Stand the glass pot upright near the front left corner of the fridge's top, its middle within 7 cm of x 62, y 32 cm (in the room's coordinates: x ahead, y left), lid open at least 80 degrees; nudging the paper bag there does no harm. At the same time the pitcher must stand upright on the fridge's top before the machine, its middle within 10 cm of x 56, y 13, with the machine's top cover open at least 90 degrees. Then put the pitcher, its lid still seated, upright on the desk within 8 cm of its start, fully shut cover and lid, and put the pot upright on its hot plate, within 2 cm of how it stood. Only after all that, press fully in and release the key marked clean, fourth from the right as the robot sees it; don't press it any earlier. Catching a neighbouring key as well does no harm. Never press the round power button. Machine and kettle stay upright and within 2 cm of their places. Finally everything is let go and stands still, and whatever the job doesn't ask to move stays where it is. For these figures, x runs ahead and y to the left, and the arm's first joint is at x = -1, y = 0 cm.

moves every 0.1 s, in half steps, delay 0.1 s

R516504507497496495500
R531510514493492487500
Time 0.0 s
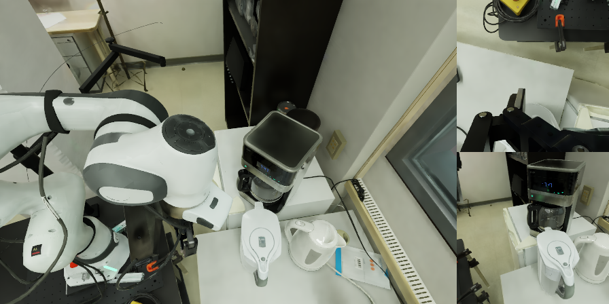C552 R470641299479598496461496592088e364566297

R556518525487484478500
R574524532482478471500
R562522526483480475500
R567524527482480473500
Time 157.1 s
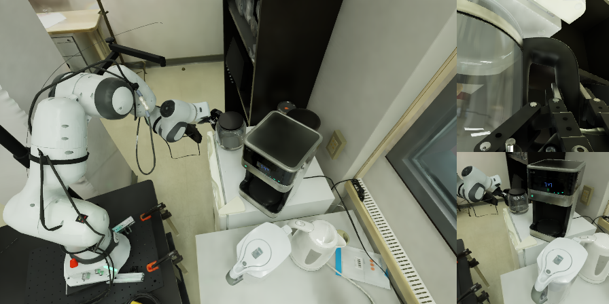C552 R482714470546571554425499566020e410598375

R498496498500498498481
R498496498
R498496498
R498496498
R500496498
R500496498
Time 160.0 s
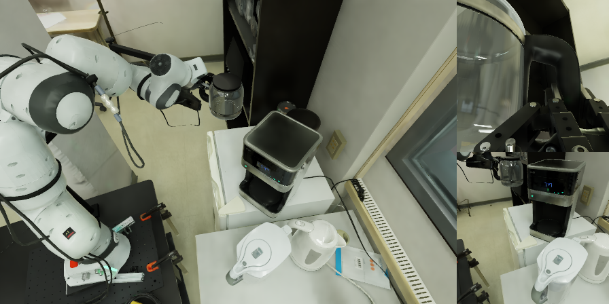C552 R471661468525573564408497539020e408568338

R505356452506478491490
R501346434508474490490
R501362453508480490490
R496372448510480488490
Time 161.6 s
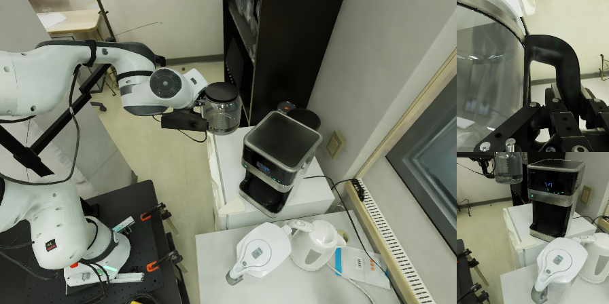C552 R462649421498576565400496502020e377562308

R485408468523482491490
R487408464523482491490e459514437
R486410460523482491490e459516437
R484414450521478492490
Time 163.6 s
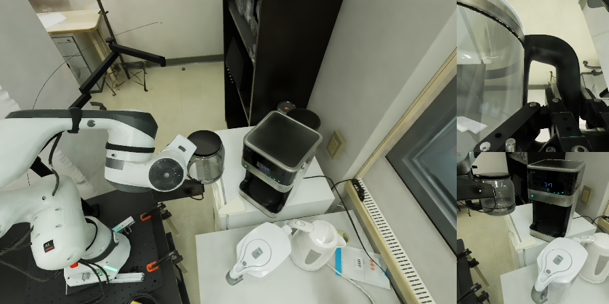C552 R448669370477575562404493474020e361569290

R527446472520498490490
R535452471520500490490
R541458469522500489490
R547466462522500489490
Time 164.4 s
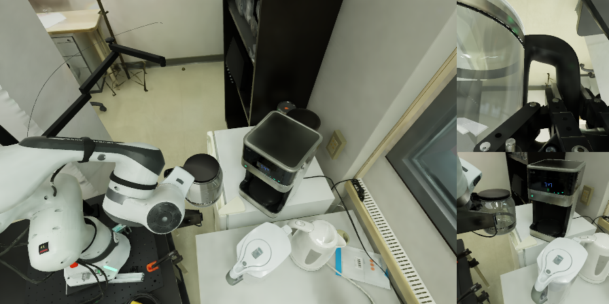C552 R447681355477573564404493473020e363568291

R598506460514508489490
R602506461514508489490
R615506465514510489490
R623504471514512489490
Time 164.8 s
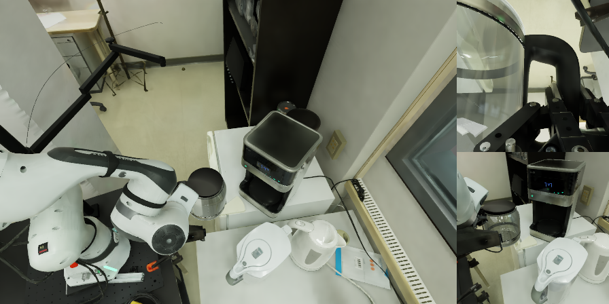C552 R451692346479573565403493476020e376564294

R626502477514512489490
R622496486514510489490
R615490493514508489490
R608482499514506487490
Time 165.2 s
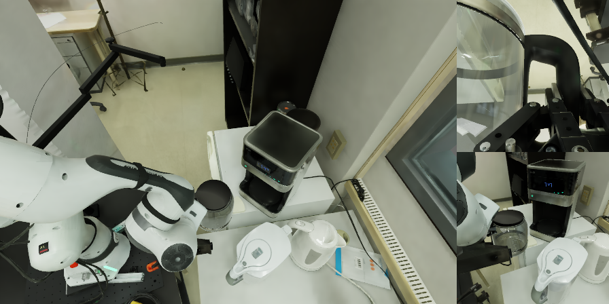C552 R457699341481573566402493480020e390562298

R600476502514506487490
R595470505513506485490
R591464508513508485490
R589462509513508485490
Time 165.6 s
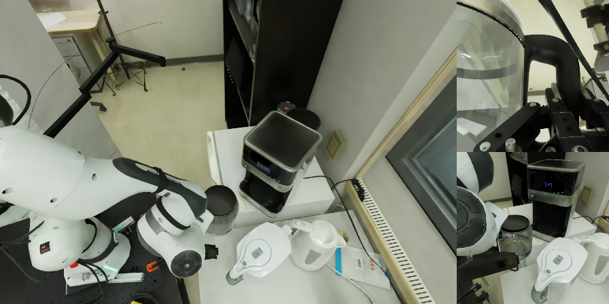C552 R461703339481573566402492481020e399562302

R587460509515508485490
R587460509515508485490
R586458509515506485490
R582456510513506485490
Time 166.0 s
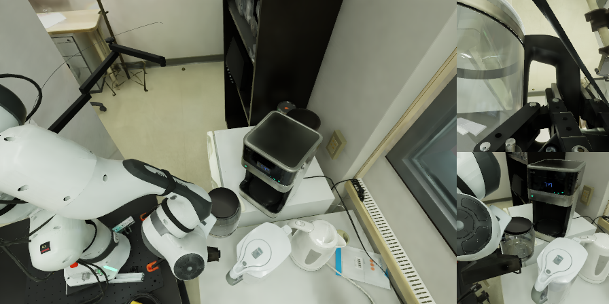C552 R463705339482573566402492482020e403562303

R578452513515504485490
R575448516515504485490
R573446518515506485490
R571444518515506485490
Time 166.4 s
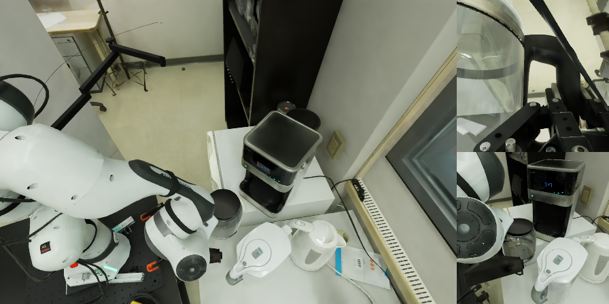C552 R464706338482574565402492482020e405562304

R571444518515506485490
R562448516514504487490
R545456511513502491490
R522470508509502496490
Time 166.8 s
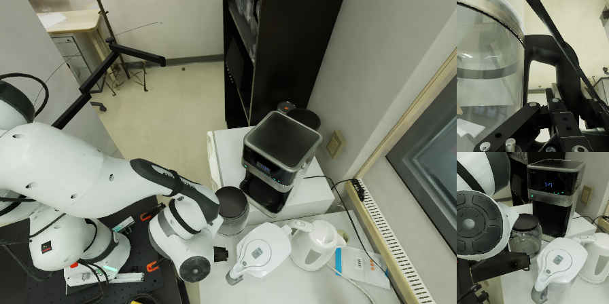C552 R471702339487572568401497484020e405562304

R503486505
R493496504
R489500504
R490502502
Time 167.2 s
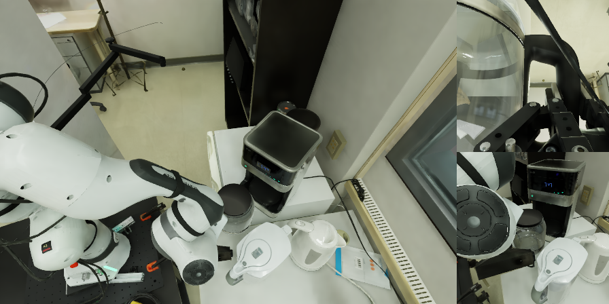C552 R474699340488569571401499484020e405562303

R492502502
R494502501
hold
hold
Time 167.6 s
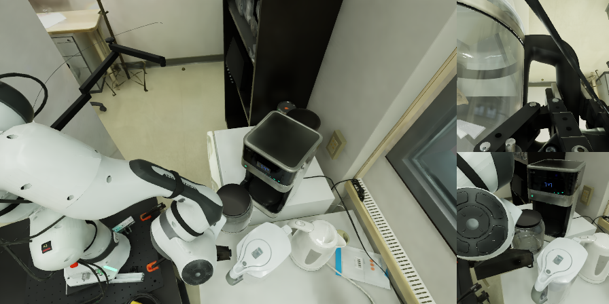C552 R473699340488569571401499484020e405562303

hold
hold
hold
hold
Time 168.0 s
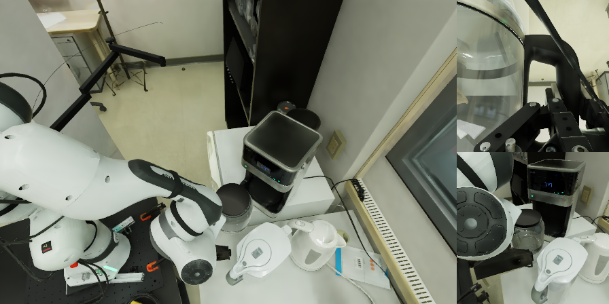C552 R473699340488569571401499484020e404562303

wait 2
R511504506
R523504514
R544508528500500498490
R565512540
R583516547500500498490
R594524551
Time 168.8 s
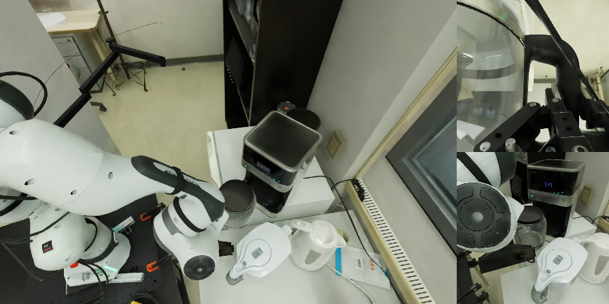C552 R477697345490568573401501486020e406562305

R596528552
R595530554496496503490
R571530541496496503490
R571526551499496504490
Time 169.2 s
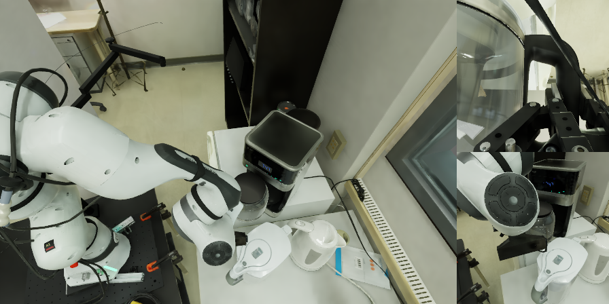C552 R488698352492568573401503487021e414564310

R575520560
R561516551499496504490
R563516561499498506490
R560516563499498506490
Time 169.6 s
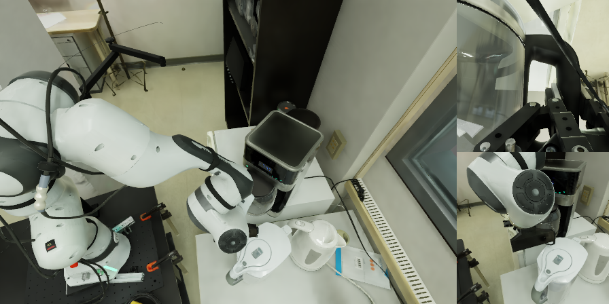C552 R498699359492569572401504485021e421567316

R549518553500498508490
R545520550500498508490
R542522545500500508490
R537522540500500508490
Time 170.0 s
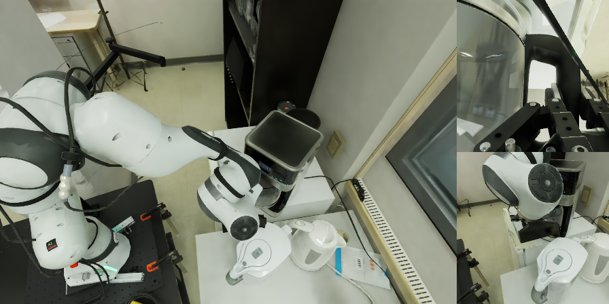C552 R504698366492569572401504485021e424569320

R534524536499500506490
R529524533499500506490
R525524532500500508490
R522524528500498508490
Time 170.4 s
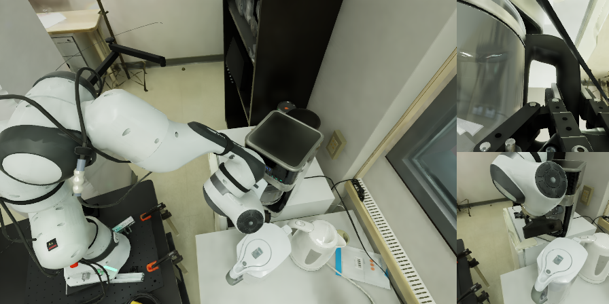C552 R507698370492569572401504485021e427570322

R519528525500498508490
R517534523499498506490
R514536520499500506490
R509538516499500506490
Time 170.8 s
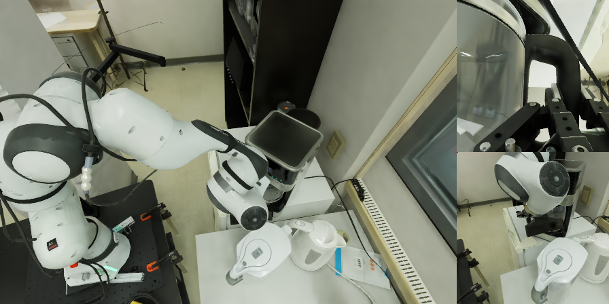C552 R509699371492569572401504485021e428571323

R507536513499500506490
R506532511499498506490
R506528511
R506526511
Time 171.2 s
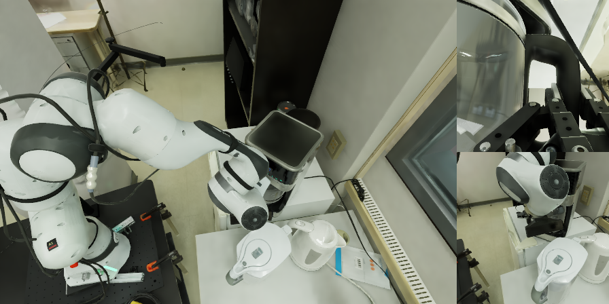C552 R509700372491569572401503486021e429572324

R506526511
R506526511
R504524509
R504520507
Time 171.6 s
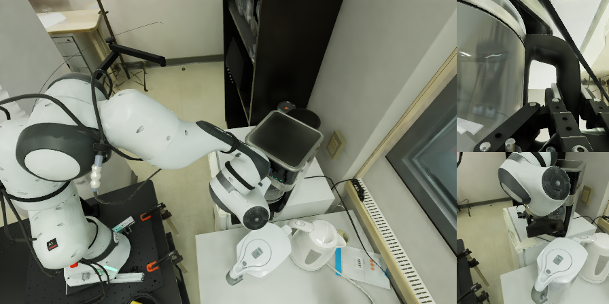C552 R510701373491569572401502485021e430573324

R501512504
R500508498
R495508497
R495508495
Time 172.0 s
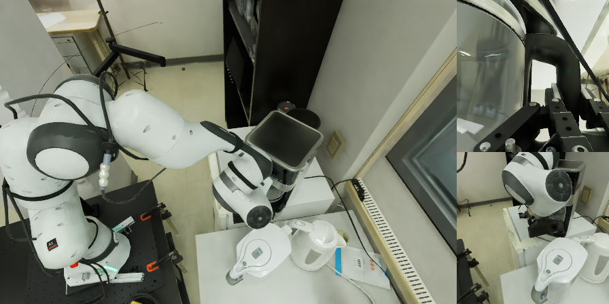C552 R511702374489568572401502484021e432574326

R495508495
R495508495
R495508495
R495508495
R495508495
R495508495
R495508495498502502517
R495508495498502502517
R495508495498502502517
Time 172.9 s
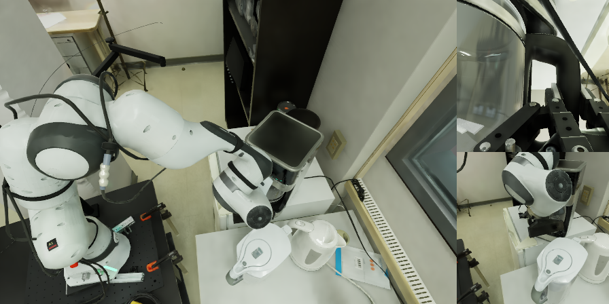C552 R511702374490568573401502484025e432574326

R491510494498500502509
R495510493
R495510493
R493510495
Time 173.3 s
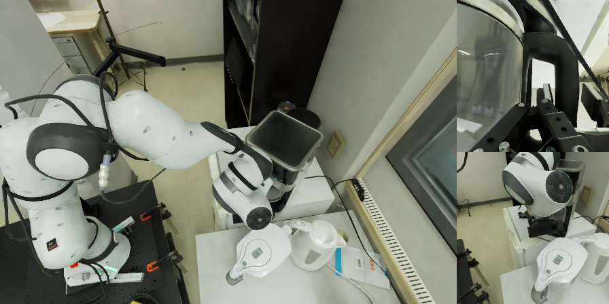C552 R511702374490567573401501485038e432574325

R493510495
R493510497
R495508497
R498506498
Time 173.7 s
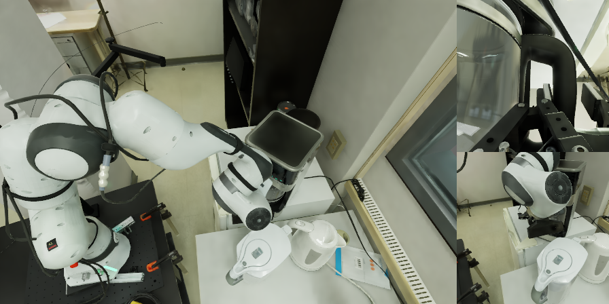C552 R510702374489567573401501485038e432574325

R502502487
R506500478
R508494458
R510488439
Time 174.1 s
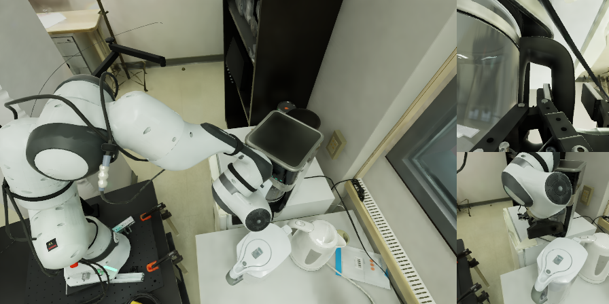C552 R510703372490568573401500485038e432574325

R509476423
R505464413502500500500
R507442423506508499500
R507426435510518498500
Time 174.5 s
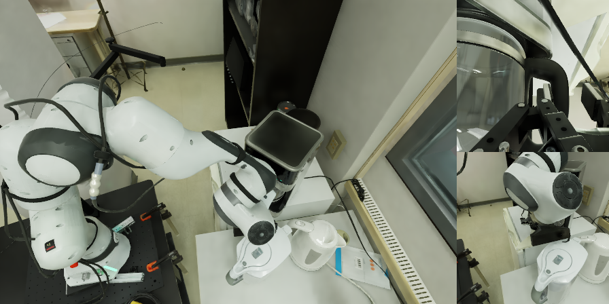C552 R514701359492570571401501489038e431573321

R507410454514530499500
R505400466518538500500
R509394476520546500500
R512394477520550498500
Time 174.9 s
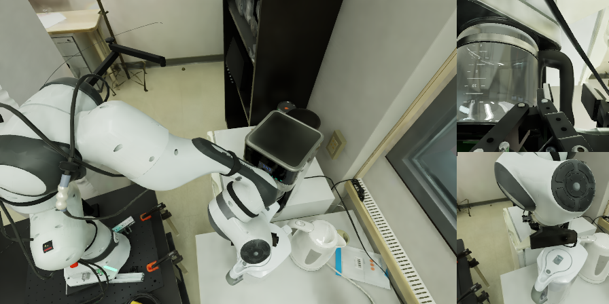C552 R517690352505565576400501505038e425568315

R513394475518552498500
R513396475518552498500
R511404475518548498500
R508412478516544497500
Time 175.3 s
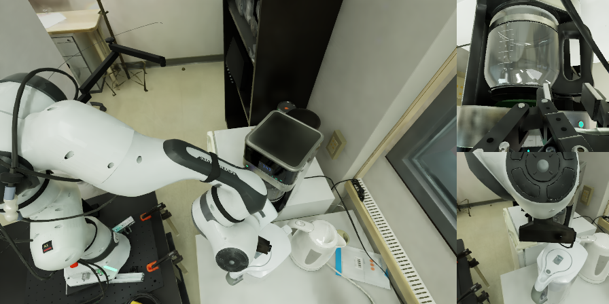C552 R521677348525559577405500531038e413564309

R501438485512530498500
R495460493508518498500
R494478501504508499500
R496488503
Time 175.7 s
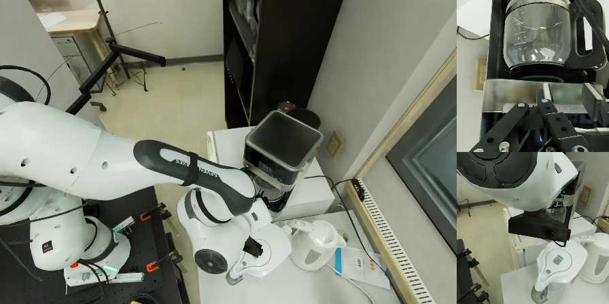C552 R521671345534556576409500541038e406562305

R500492502
R500492502
R501490504
R501492504
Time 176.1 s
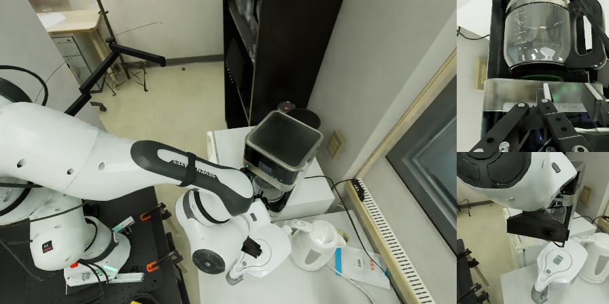C552 R521670345535555576409499542038e405562305

R499494504
hold
hold
hold
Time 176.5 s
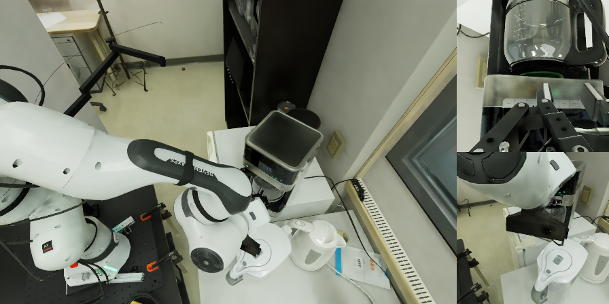C552 R521669346535555576409500543038e404562305

hold
hold
R507500505500500500463
R513500512500500500463
R522500520500500500467
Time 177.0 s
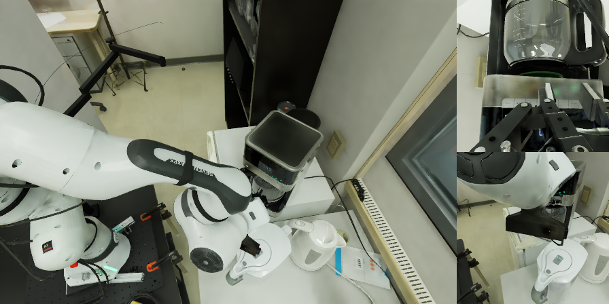C552 R521669346535555576410499543028e404562305

R534502528500500500478
R543502532498500500488
R549506531
R545510522
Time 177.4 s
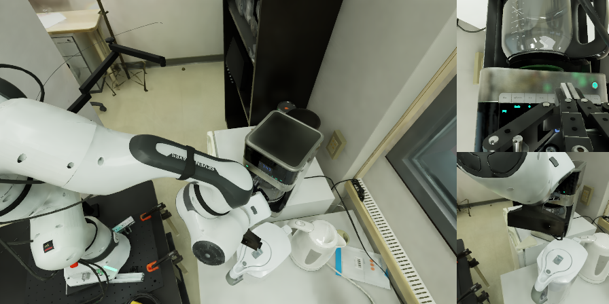C552 R523667351536554576410500543001e405562306

R542514518
R540514516
R537514513
R535514513
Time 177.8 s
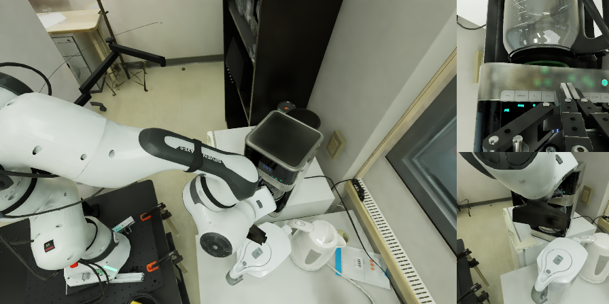C552 R527668354536554576410499543001e408562308

R533512514
R531512512
R531512512
R531512512
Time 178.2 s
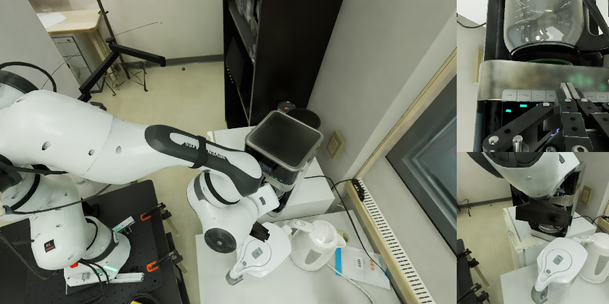C552 R528668355536554576410499543001e409563309

R528512509
R525514505
R523514502
R523512502
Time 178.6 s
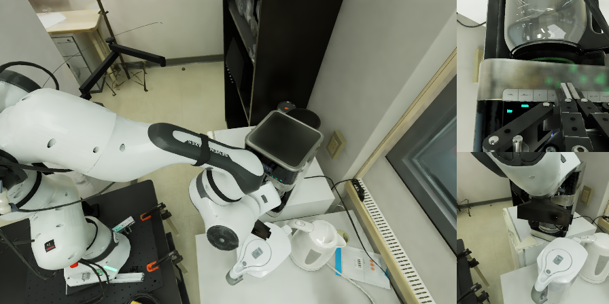C552 R529668356536554576410499543001e410563310

R521512502
R521510502
R521510502
R517508503
R513504504
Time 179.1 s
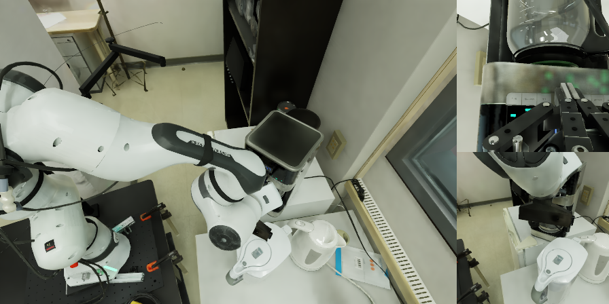C552 R531669356536555575410499543000e412563311

R511500506
R509498506
R509496506
R509496506
R509496506
R509496506
R509496506
R509496506
R509496506
R509496506
R510496508
R510496510
R512496510
R513496512
R513496512
R513496512
R513496512
R513496512
R513496512
R513496512
R513496512
R513496512
R513496512
R513496512
R513496512
R513496512
R513496512
R507496505
R502496498
R484492483
R469490467502502500500
R446482454502510500500
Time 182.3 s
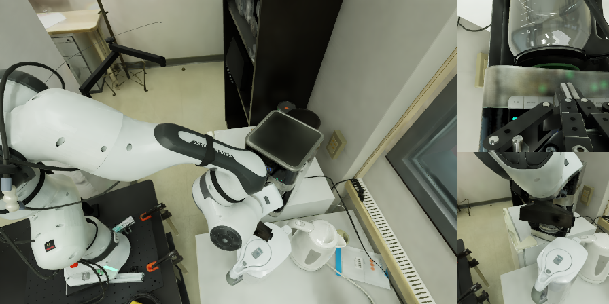C552 R531670355536556575410499544000e412563310

R426476446502514500500
R414470448502516500500
R414466456504514497500
R418466466504512497500
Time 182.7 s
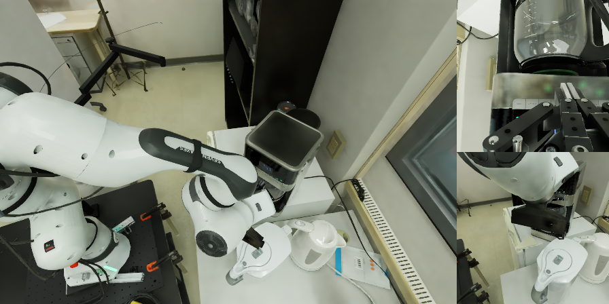C552 R526669349541557571413500550000e406562307

R427472472504510497500
R434476478504508499500
R444482483504506499500
R448486484
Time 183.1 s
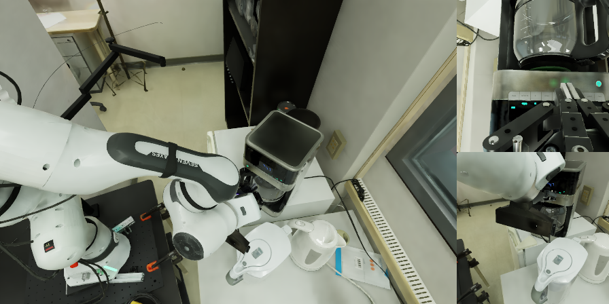C552 R520666345546556569417499556000e396561302

R452488485502504500500
R454488485
R454488487502504498500
R459488490
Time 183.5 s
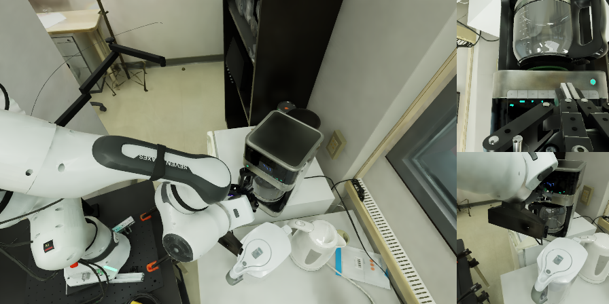C552 R517665343547556568418499558000e392561300

R464490493
R468492494
R473494495
R475494495
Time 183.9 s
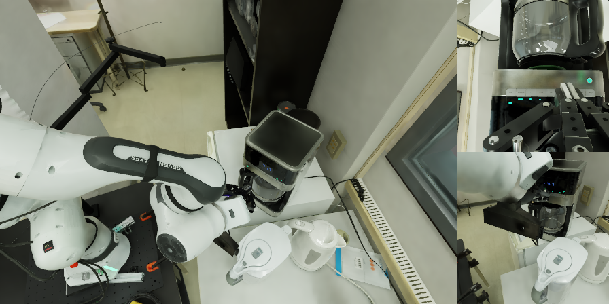C552 R515664343548556568419499558000e389561298

R477494496
R483494497
R489496498
R496500499
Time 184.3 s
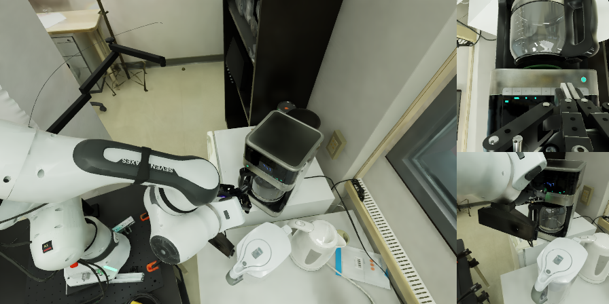C552 R512663342549554568419499559001e386562297

hold
R502504500
R504506499
R504504499
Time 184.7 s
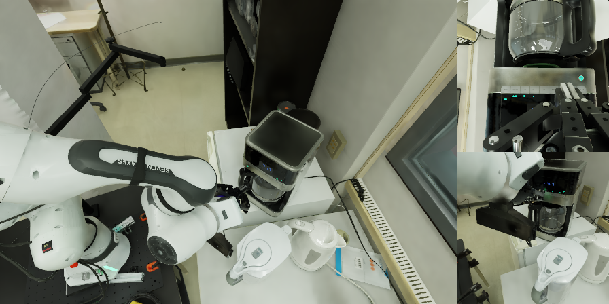C552 R512663342549554568419499558001e385562297

R504504499
R504504499
R504504499
R504504499
R504504499
R504502499
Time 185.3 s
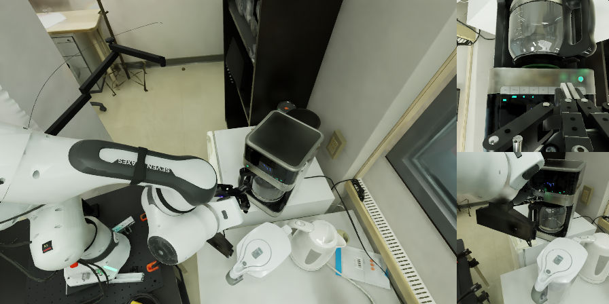C552 R512663342548555568419500558001e385562297

R504502499
R506500499
R506498501
R504498501500500500540
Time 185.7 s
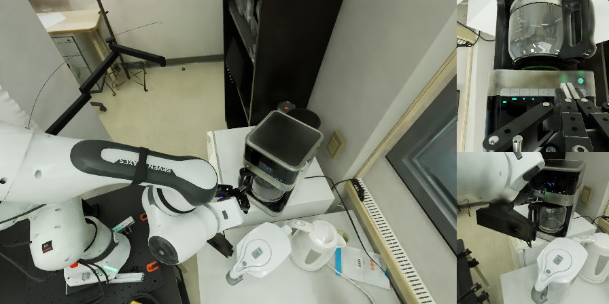C552 R512664342548555568419500558001e385562297

R502498502500500500540
R500498502500500500540
R500498502500500500540
R500500502500500500540
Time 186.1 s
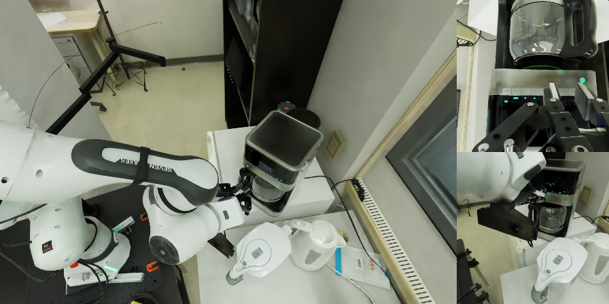C552 R513664342548555568419500558029e386562297

R500500502500500500540
R498500502500500500540
R498500502500500500535
R498500502500500500525
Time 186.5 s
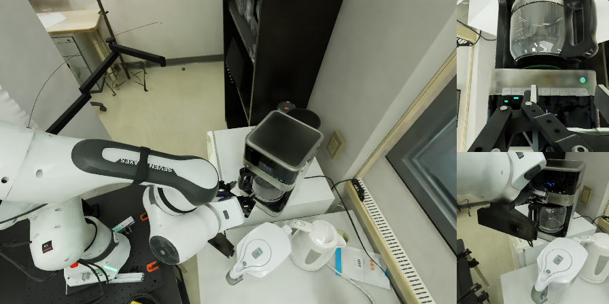C552 R513664342548555568419500558072e386562297

R500500500500500500516
R500500500500500500506
hold
hold
